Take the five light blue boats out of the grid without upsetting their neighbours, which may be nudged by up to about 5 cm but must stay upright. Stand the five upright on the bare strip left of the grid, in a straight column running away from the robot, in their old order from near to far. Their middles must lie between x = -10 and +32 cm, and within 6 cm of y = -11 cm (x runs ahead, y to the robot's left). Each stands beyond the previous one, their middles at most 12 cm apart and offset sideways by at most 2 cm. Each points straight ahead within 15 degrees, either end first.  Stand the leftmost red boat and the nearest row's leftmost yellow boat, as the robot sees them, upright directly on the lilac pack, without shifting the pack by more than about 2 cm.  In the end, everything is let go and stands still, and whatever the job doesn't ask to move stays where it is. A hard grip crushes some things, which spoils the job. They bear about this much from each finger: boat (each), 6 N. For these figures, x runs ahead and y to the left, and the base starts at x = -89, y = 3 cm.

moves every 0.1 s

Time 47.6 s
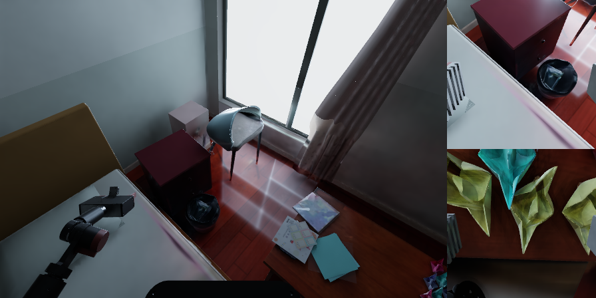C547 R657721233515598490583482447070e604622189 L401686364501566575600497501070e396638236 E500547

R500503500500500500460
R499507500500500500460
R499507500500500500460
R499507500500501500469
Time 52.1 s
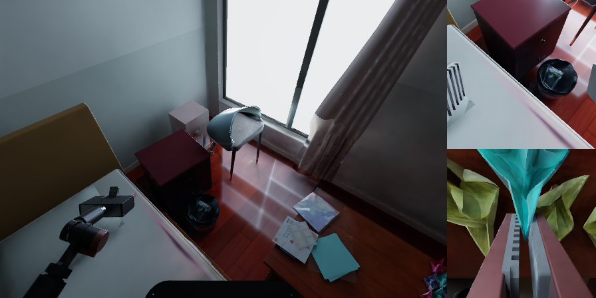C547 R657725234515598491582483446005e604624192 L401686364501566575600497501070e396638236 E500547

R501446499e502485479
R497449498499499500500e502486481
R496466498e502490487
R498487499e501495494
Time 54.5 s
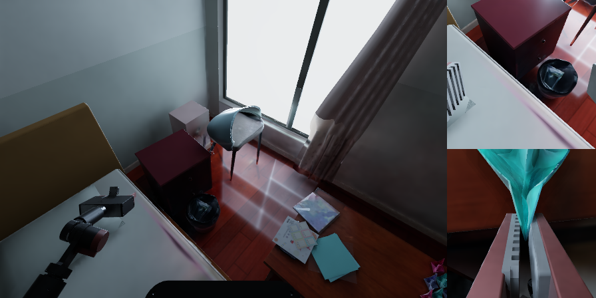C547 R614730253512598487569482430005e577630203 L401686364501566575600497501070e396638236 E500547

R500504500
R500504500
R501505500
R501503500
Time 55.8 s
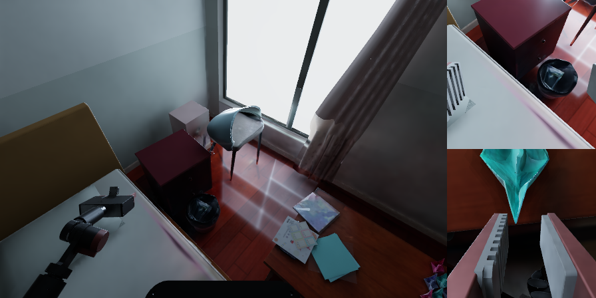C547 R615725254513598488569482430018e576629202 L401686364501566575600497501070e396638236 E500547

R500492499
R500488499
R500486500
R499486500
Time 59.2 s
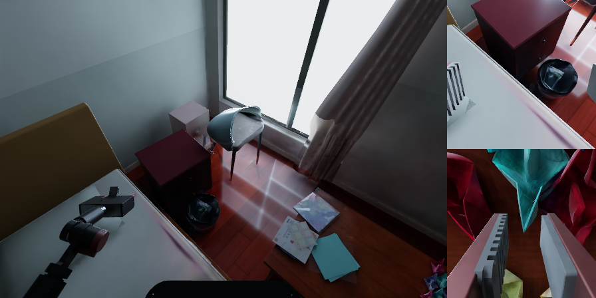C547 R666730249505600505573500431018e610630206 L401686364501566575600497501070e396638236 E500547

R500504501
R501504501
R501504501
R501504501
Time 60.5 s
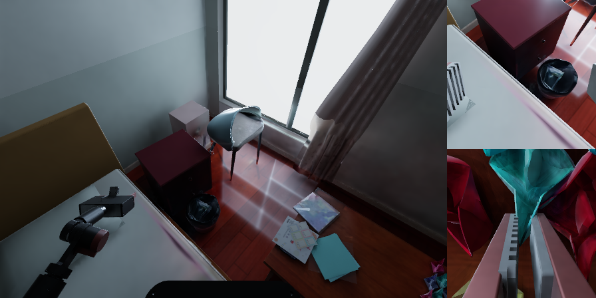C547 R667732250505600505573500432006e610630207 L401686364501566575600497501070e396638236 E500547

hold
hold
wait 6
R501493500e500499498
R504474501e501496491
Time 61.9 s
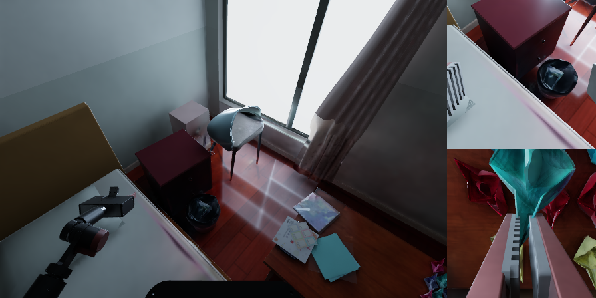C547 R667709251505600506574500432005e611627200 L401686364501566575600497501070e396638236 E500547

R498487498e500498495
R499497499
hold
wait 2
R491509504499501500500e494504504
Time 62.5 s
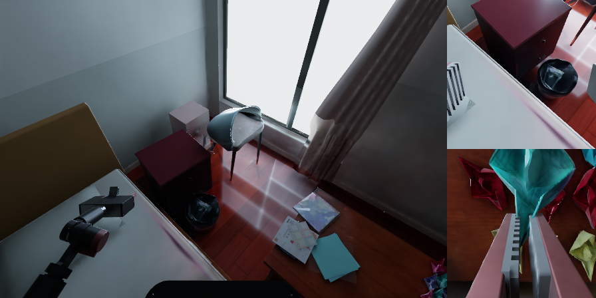C547 R667707250506600505573499432005e609627200 L401686364501566575600497501070e396638236 E500547

R466528513498503501500e476512511
R437544528498503501500e457518519
R421545542500502500500e448518524
R424533547e451513524
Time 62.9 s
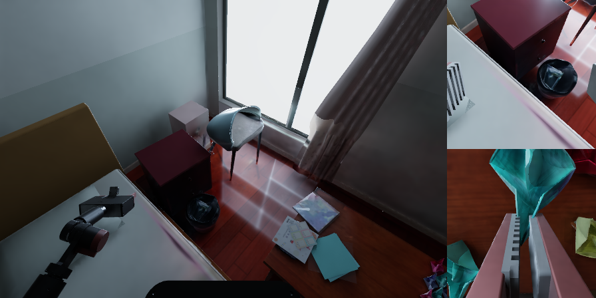C547 R641723263505600502570498429005e595632206 L401686364501566575600497501070e396638236 E500547

R447518535502500500500e467507517
R478506517e486502507
R496502503
hold
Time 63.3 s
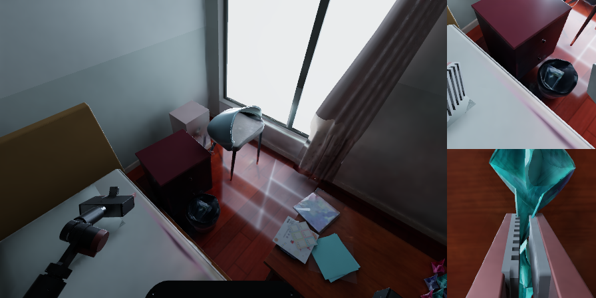C547 R631726270505600504570500429005e588634210 L401686364501566575600497501070e396638236 E500547

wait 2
R500502500
R500503500
R500504500
R500505500
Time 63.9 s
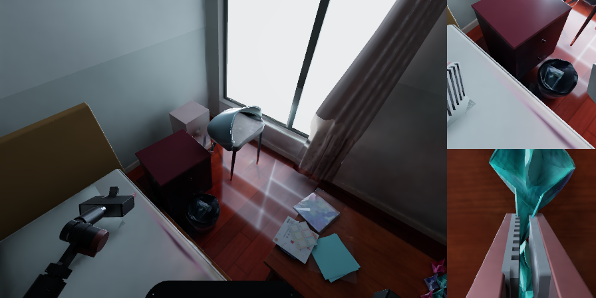C547 R631728269505600504570500429005e588634210 L401686364501566575600497501070e396638236 E500547

R500505500
R500504500
R501504500
R501504500
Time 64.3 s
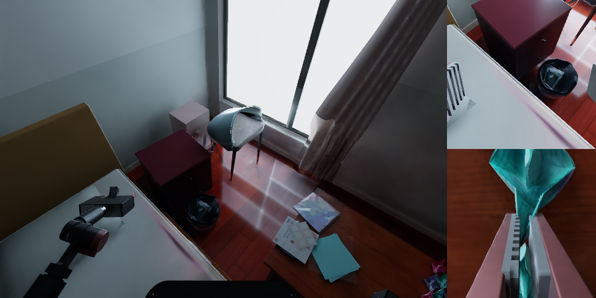C547 R631729269505600504570500429005e588634211 L401686364501566575600497501070e396638236 E500547

R500504500
R500504500
R500504500
R500503500
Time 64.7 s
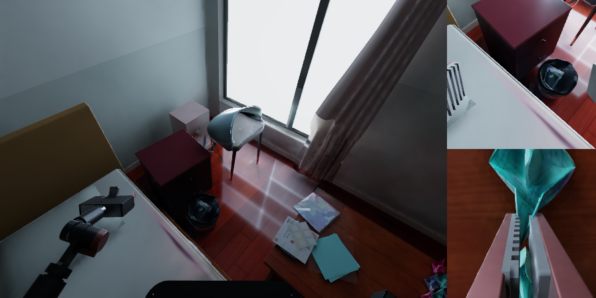C547 R631731269505600504570500429005e588634211 L401686364501566575600497501070e396638236 E500547

hold
hold
hold
R500494500500499500513
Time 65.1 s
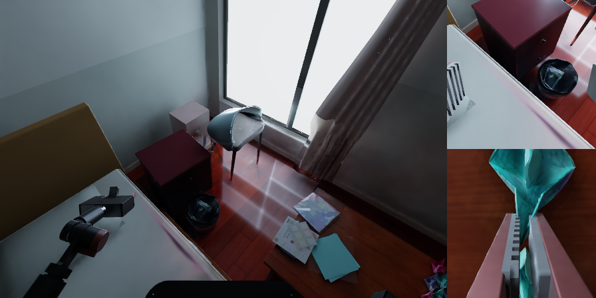C547 R631731270505600504570500429008e588634211 L401686364501566575600497501070e396638236 E500547

R500488500500500500513
R500486500500500500506
R500486500
R500487500
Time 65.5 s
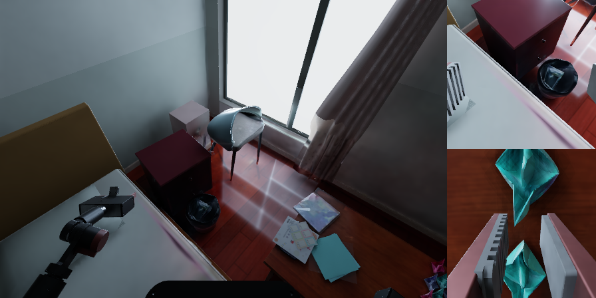C547 R632725270506600505571499429018e588634210 L401686364501566575600497501070e396638236 E500547

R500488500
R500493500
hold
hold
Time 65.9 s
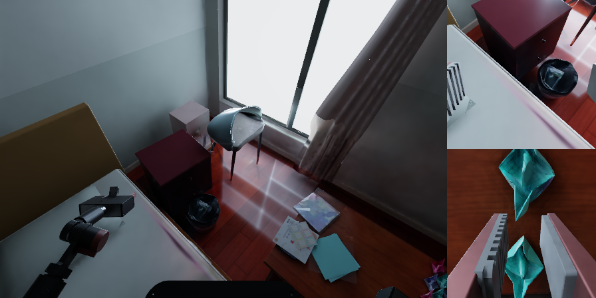C547 R632722270506600505571499429018e590633210 L401686364501566575600497501070e396638236 E500547

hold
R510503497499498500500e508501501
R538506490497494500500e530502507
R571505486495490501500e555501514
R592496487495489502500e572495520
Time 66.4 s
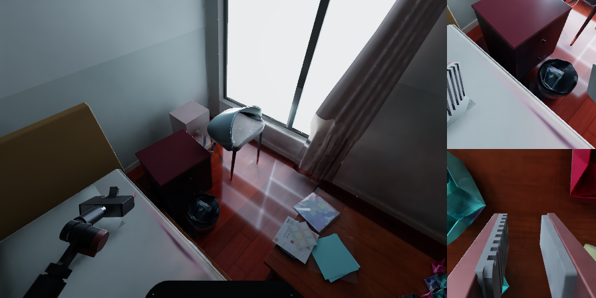C547 R651724265503600499578497438018e603633213 L401686364501566575600497501070e396638236 E500547

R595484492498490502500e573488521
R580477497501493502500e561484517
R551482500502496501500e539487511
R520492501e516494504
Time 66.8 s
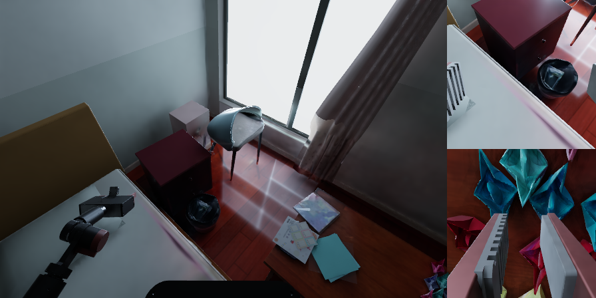C547 R679717263501600500584499446018e625628219 L401686364501566575600497501070e396638236 E500547

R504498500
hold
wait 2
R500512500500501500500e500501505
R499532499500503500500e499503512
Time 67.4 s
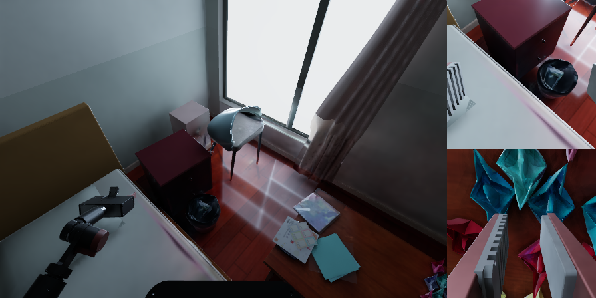C547 R679721263501600500583499444018e625628220 L401686364501566575600497501070e396638236 E500547

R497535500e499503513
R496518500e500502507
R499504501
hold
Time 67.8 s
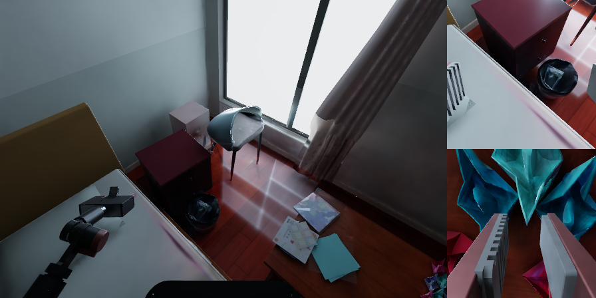C547 R678728263500600500582500443018e625629222 L401686364501566575600497501070e396638236 E500547

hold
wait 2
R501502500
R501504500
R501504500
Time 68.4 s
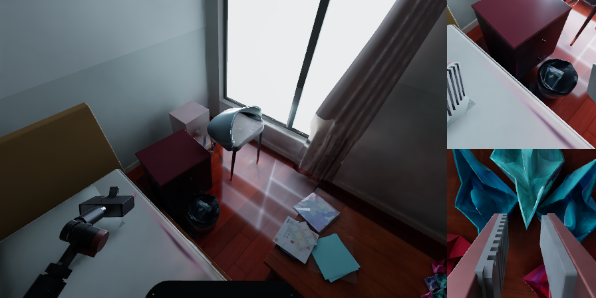C546 R678729263500600500582500443018e625629223 L401686364501566575600497501070e396638236 E500547

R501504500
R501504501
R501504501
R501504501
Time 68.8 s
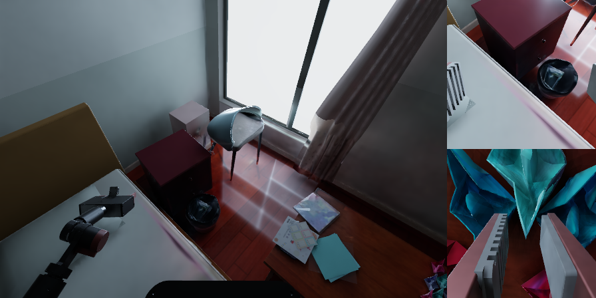C546 R679731263500600500582500443018e626629224 L401686364501566575600497501070e396638236 E500547

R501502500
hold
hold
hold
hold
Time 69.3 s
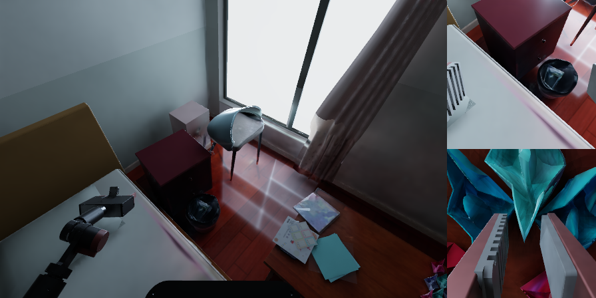C546 R679731263501600500582500443018e626629224 L401686364501566575600497501070e396638236 E500547

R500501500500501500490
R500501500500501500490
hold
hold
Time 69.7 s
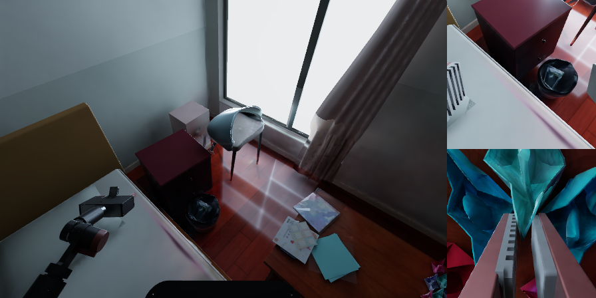C546 R679731263501600500582500443008e626629224 L401686364501566575600497501070e396638236 E500547

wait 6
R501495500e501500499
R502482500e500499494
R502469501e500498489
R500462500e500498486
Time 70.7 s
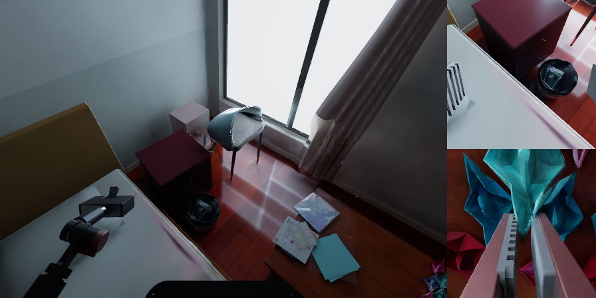C547 R680722264501600500582499443007e626628222 L401686364501566575600497501070e396638236 E500547

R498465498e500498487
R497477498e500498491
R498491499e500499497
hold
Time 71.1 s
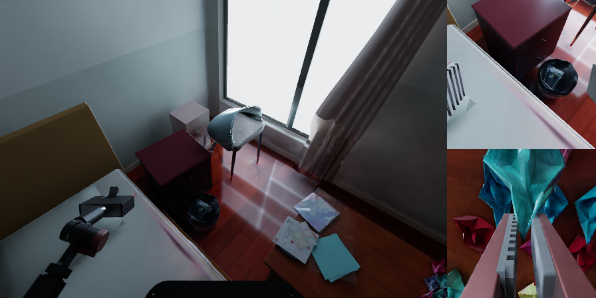C547 R680713264501600500582499443007e625628218 L401686364501566575600497501070e396638236 E500547

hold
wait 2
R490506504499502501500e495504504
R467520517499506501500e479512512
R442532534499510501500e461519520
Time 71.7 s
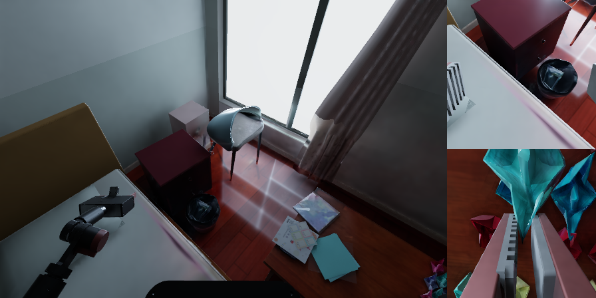C547 R670719267500600498578499437007e620631221 L401686364501566575600497501070e396638236 E500547

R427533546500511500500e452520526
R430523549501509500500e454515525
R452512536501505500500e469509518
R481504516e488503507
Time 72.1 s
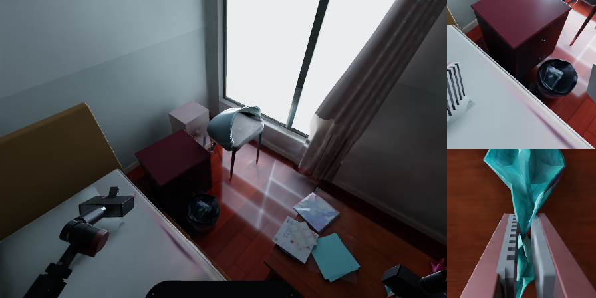C546 R646727285500600499571500429007e605636230 L401686364501566575600497501070e396638236 E500547

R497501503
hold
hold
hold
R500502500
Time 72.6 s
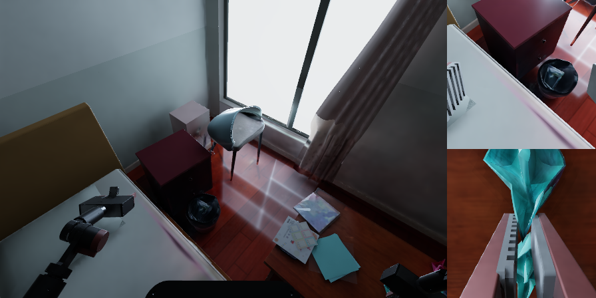C547 R646727285500600500570500429007e604636230 L401686364501566575600497501070e396638236 E500547

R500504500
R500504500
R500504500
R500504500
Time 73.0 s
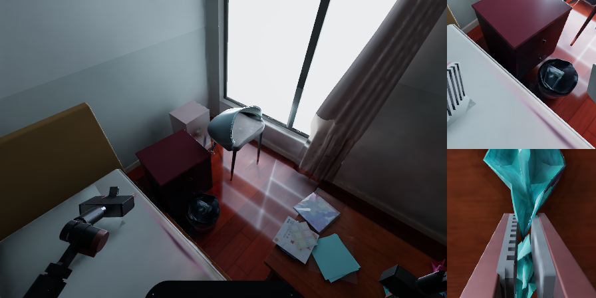C546 R646729284500600499570499429007e604636230 L401686364501566575600497501070e396638236 E500547

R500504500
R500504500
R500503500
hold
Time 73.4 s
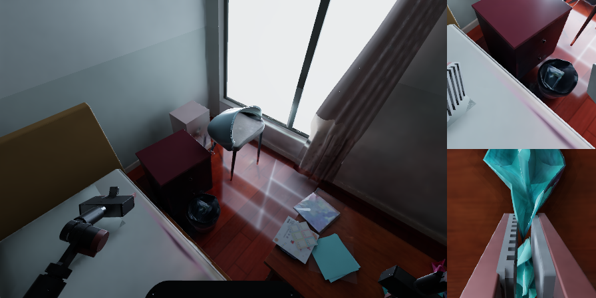C547 R646730284500600499570499429007e604636231 L401686364501566575600497501070e396638236 E500547

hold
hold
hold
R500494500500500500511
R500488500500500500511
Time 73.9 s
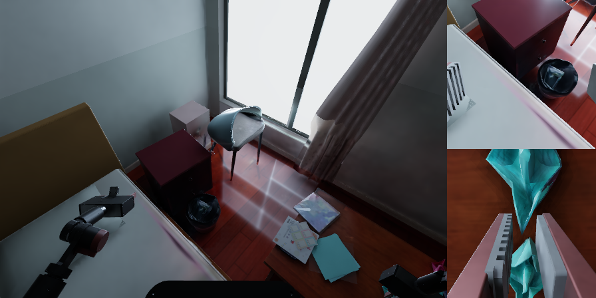C547 R647729285500600500570499429015e604636231 L401686364501566575600497501070e396638236 E500547

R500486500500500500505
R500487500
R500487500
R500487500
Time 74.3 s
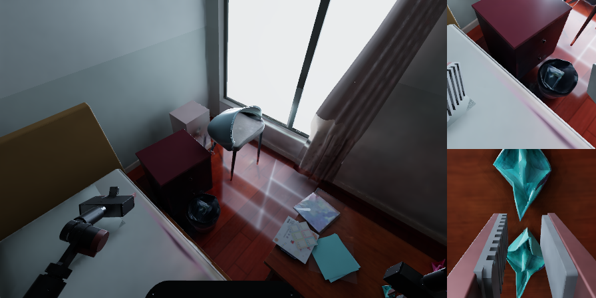C547 R647723285501600500570499429018e604636230 L401686364501566575600497501070e396638236 E500547

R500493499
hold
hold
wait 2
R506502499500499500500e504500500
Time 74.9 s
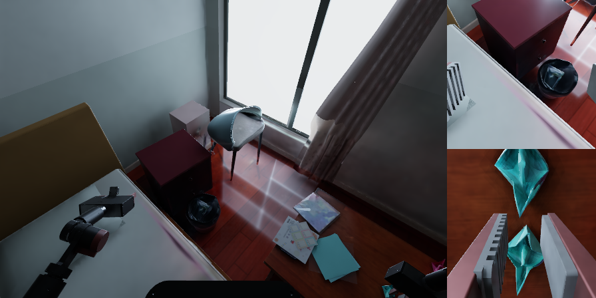C547 R647722285500600500570499429018e606636229 L401686364501566575600497501070e396638236 E500547

R523504496500496499500e514498502
R544506493501494499500e527494505
R560506491502493499500e538490507
R568502490502493498500e543487508
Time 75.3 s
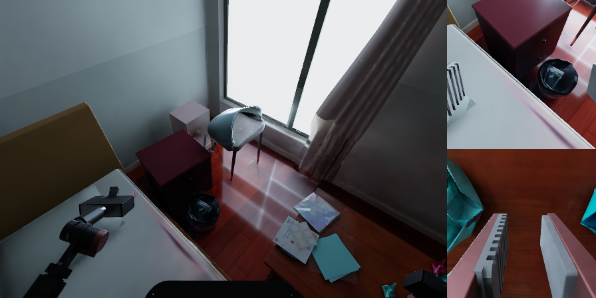C546 R666725280501600501577499436018e617633231 L401686364501566575600497501070e396638236 E500547

R568497490502494497500e543484508
R561494492503494498500e538483506
R548493494503496498500e530485505
R530494497503498498500e518490502
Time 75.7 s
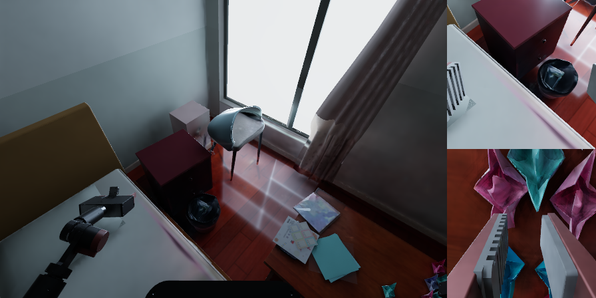C546 R688723277504600505582499443018e631627233 L401686364501566575600497501070e396638236 E500547

R511498499e507496500
R502500499
hold
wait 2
R501507499e502499504
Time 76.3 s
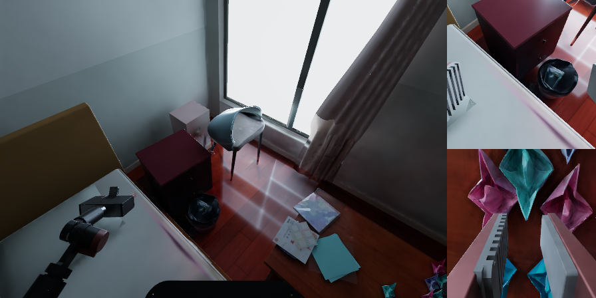C546 R690723277504600506582500443018e632626233 L401686364501566575600497501070e396638236 E500547

R501521497e504498508
R500524496e505497508
R500511499e503498505
R500502500
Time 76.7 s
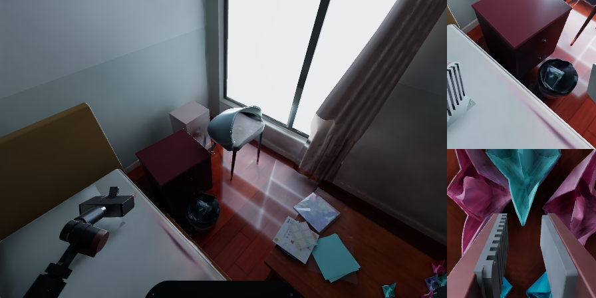C546 R689730276504600506582500443018e633626235 L401686364501566575600497501070e396638236 E500547

hold
hold
hold
R501501500
R500503500500501500500
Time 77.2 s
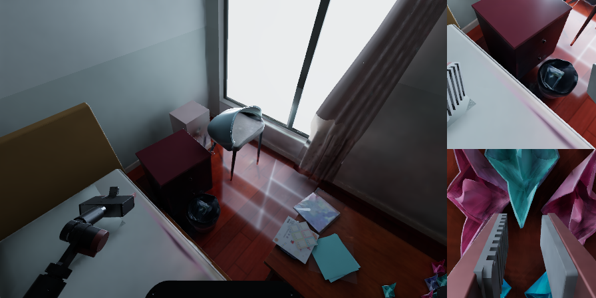C546 R690730276504600506582500443018e633626235 L401686364501566575600497501070e396638236 E500547

R500504501
R500505501
R500505501
R501504501500501500500
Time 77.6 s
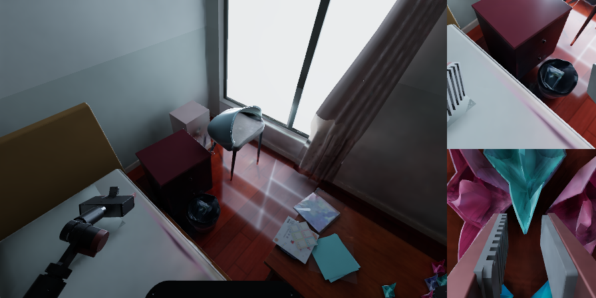C546 R689732276504600506582500442018e634625237 L401686364501566575600497501070e396638236 E500547

R501503501
R500502500
hold
hold
hold
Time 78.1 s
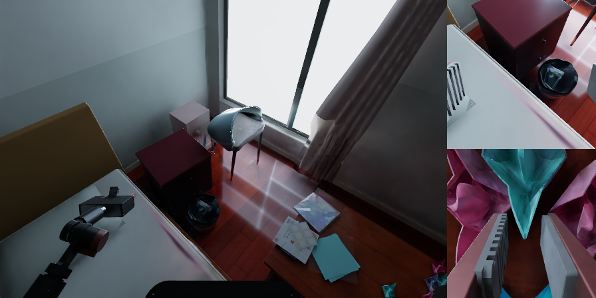C546 R690732276504600506581500442018e634625237 L401686364501566575600497501070e396638236 E500547

R501500501500500500489
R501500500500500500489
hold
hold
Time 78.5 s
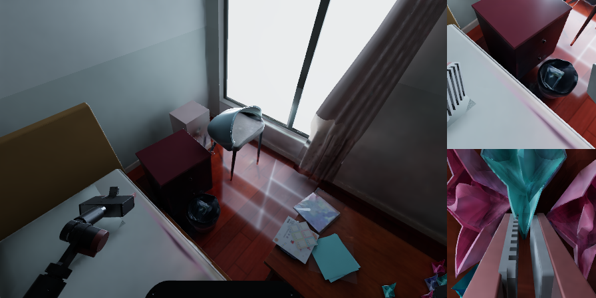C546 R690732276504600506581500442006e634625237 L401686364501566575600497501070e396638236 E500547

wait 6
R500496500e500500500
R502486500e498502495
R503474500e496503490
R500468500e495503487
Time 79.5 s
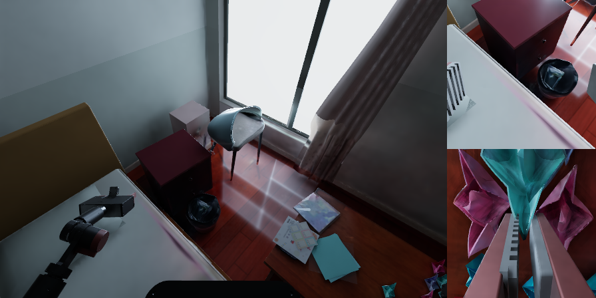C546 R691724277505600506581500442006e633626235 L401686364501566575600497501070e396638236 E500547

R497470499e495503488
R496480499e496502492
R497493499e499501497
hold
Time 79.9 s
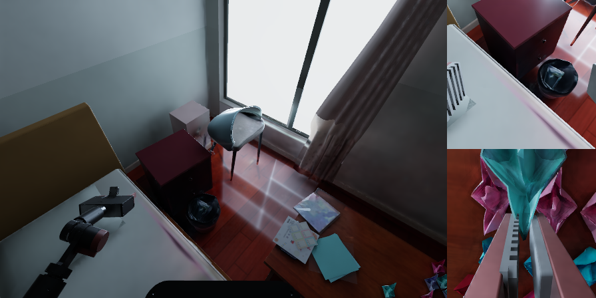C547 R691717277505600506581499442006e631627231 L401686364501566575600497501070e396638236 E500547

hold
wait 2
R494503504499501501500e497502504
R478510515499504501500e487508510
R459516530499507501500e474514516
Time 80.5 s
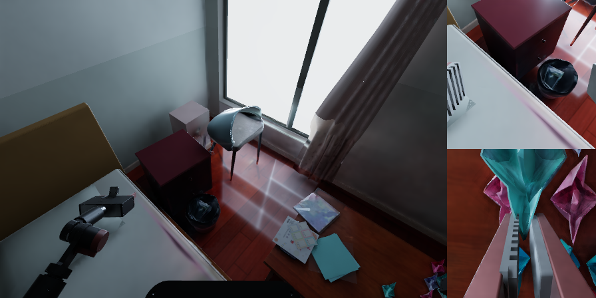C546 R684720280504600504578499438006e628629234 L401686364501566575600497501070e396638236 E500547

R446518540499509500500e466516521
R444514545500508500500e463514522
R451508542501506500500e468511520
R469503529502504499500e479506513
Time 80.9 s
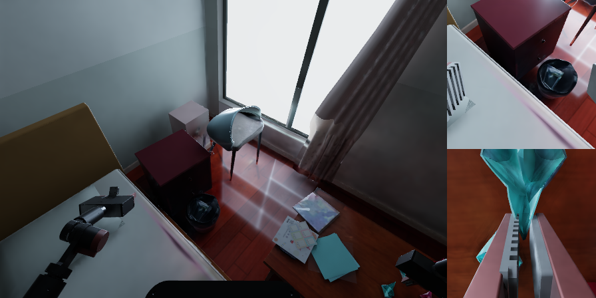C546 R663725298505600504571500429006e615633242 L401686364501566575600497501070e396638236 E500547

R487501512e490503505
R497500502
hold
hold
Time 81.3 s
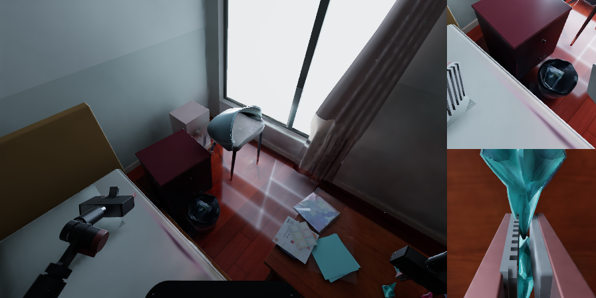C546 R661725300505600505570500429006e613634243 L401686364501566575600497501070e396638236 E500547

hold
R501503500
R500505500
R500506500
R500506500
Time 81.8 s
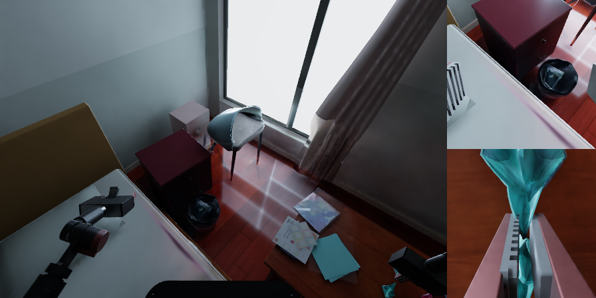C546 R661727299505600505570500429006e613634243 L401686364501566575600497501070e396638236 E500547

R500505500
R500504500
R501504500
R501504500
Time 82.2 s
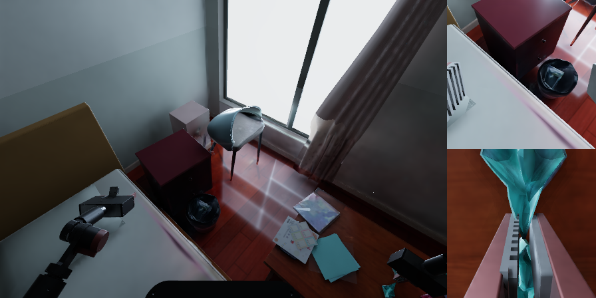C546 R661729299505600505570500429006e613634244 L401686364501566575600497501070e396638236 E500547

R500504500
R500504500
R500504500
R500504500
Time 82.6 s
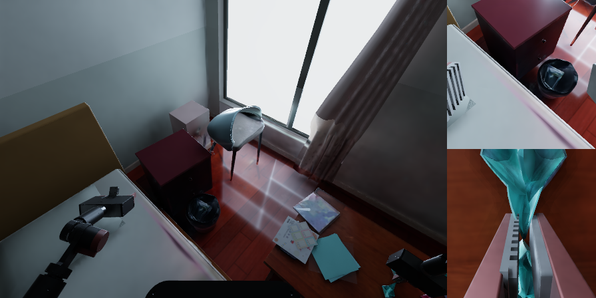C546 R661730299505600505570500429006e613634244 L401686364501566575600497501070e396638236 E500547

R500504500
R500504501
R500503500
hold
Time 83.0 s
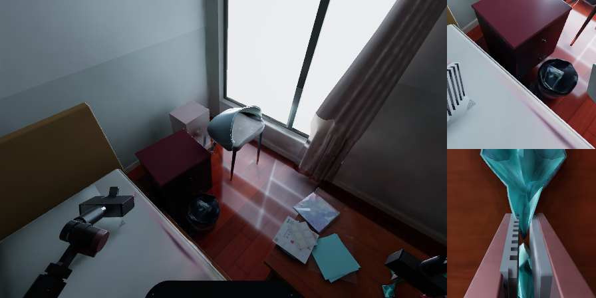C546 R661732299505600505570500429006e614634245 L401686364501566575600497501070e396638236 E500547

hold
hold
hold
R501494500500500500512
R501488500500500500512
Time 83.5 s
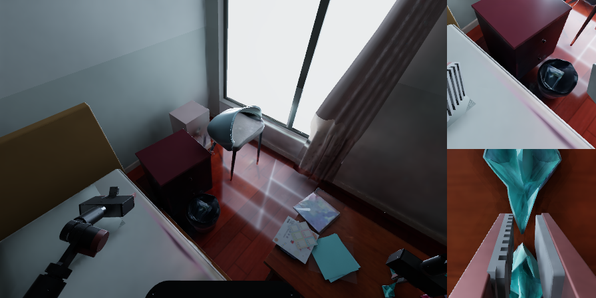C546 R662730299506600505570500429015e613634244 L401686364501566575600497501070e396638236 E500547

R500486500500500500506
R499487500
R499487500
R500487500
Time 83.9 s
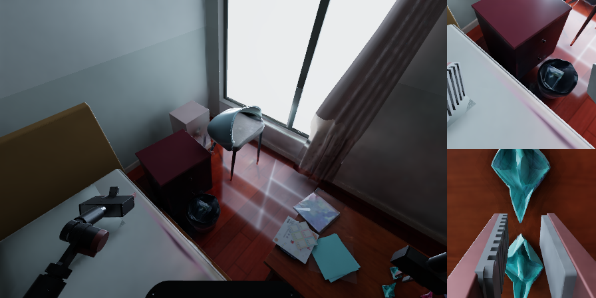C547 R662724300506600505570500429018e613634243 L401686364501566575600497501070e396638236 E500547

R500493500
hold
hold
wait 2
R511501498501500499500e506499499
